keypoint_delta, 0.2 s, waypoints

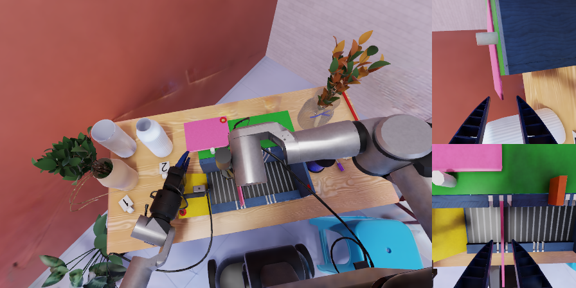R 41 709 173, -2 99 15, 99 0 16, 29. L -149 732 239, 26 24 93, -7 97 -23, 40. Camera 895, -5 93 37, 100 5 0

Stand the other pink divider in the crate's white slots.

R500500500496500499505500501 L504501511500496502499505500
